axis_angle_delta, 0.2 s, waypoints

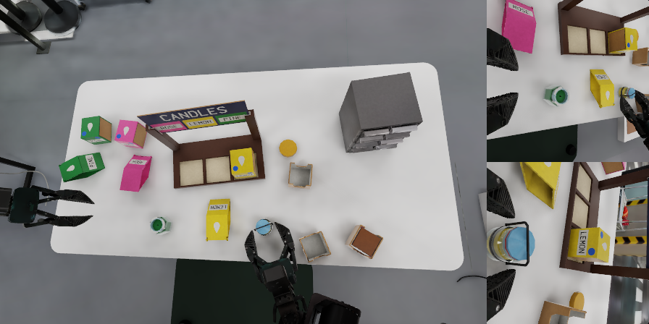R 324 -131 25, 82 32 -47, 36 -93 -1, 65. L 348 317 157, 2 -64 -77, -100 -4 0, 30. Camera 305 -201 861, 24 16 -96, 4 -99 -15

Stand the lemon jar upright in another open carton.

right position: 0.3 0.0 0.3; rotation: 0.35 -0.92 -0.19 0.5
left position: 0.0 0.0 0.0; rotation: 0.17 0.99 -0.01 0.1; gripper: 3.0
